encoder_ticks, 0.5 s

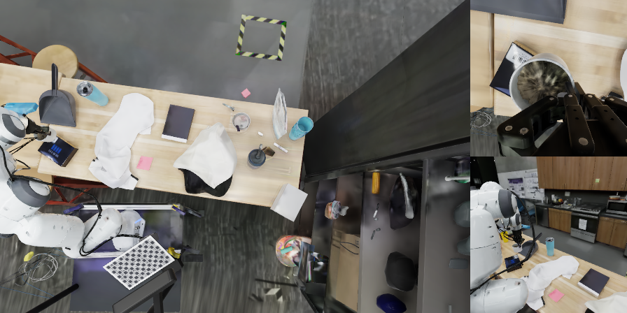R joints 35 14 0 -114 0 127 -141, 481 348 194, -1 0 -100, -5 -100 1, 6. Camera 158 -611 1397, 14 0 -99, -4 -100 -1
2450,2206,2052,751,2045,3494,438,6

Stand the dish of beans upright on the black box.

2517,2169,2052,697,2037,3520,434,0
